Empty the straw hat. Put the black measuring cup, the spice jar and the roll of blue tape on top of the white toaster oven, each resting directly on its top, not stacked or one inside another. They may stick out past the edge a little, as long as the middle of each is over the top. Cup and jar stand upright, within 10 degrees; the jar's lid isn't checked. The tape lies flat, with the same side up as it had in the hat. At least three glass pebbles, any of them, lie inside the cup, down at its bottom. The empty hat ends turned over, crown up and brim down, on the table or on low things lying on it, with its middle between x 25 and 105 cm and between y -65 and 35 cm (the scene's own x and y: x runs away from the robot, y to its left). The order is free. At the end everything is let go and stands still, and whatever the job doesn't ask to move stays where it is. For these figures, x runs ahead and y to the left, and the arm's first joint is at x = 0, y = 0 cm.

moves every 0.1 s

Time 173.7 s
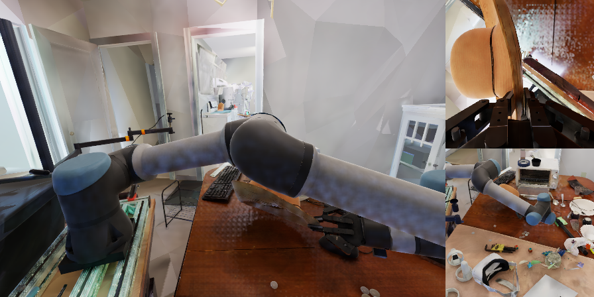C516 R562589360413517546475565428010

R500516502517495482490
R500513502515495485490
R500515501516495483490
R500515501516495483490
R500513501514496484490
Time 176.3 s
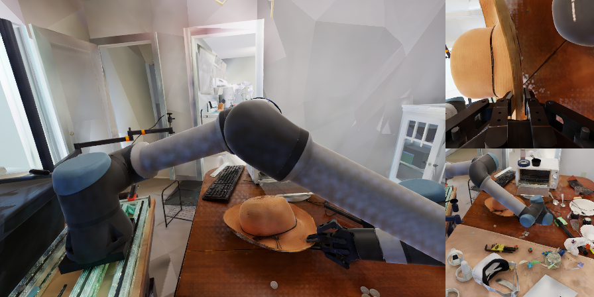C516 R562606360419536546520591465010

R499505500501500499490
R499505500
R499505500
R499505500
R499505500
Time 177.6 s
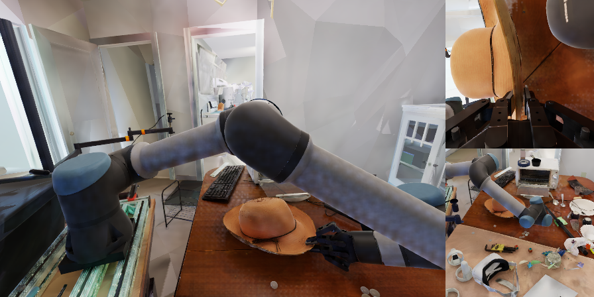C516 R562608360419536547522592466010

hold
R502503498494500494521
R504505497488500488521
R506507495482500482521
R507507494478500478521
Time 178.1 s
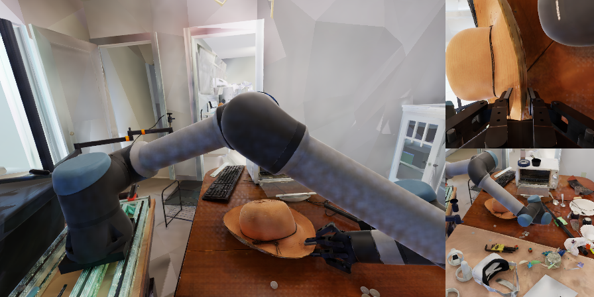C516 R562610360422545544528587460026

R509506492477500477511
R511505491477500477500
R514501489483500483500
R516497487488499488500
R517494486493499493500
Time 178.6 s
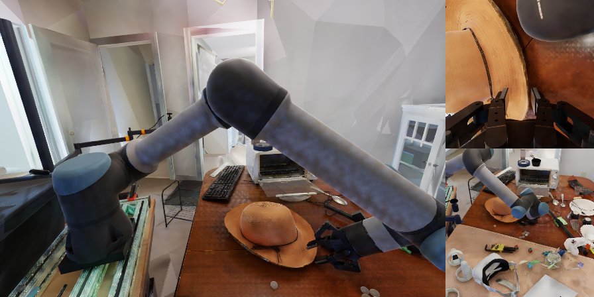C516 R565613357433567533543571444032

R515493487496499496500
R515489488498500497500
R515486488
R514482489
R512480489
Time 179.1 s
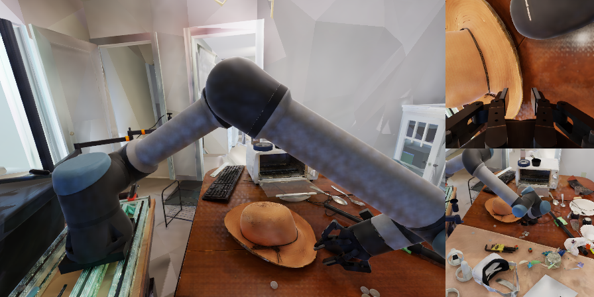C516 R568611354435569532545569443032

R511478490
R510476491
R510474491
R509477492
R508481494
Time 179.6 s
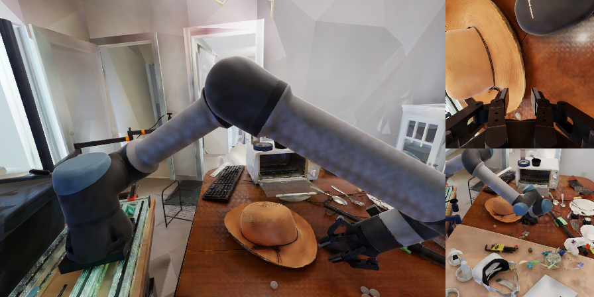C516 R570605351434568532544569443032

R507486496
R506489497
R505491498
R505492498
R504493498
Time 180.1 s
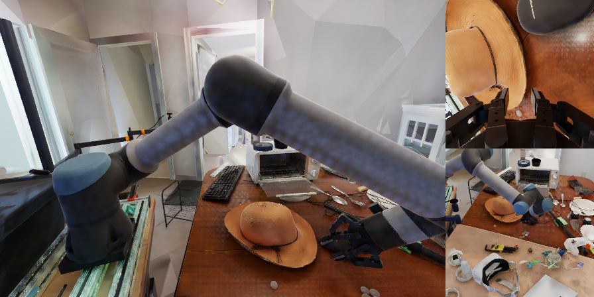C516 R571603351435569532545569443032

R503495498
R502497499
hold
hold
hold
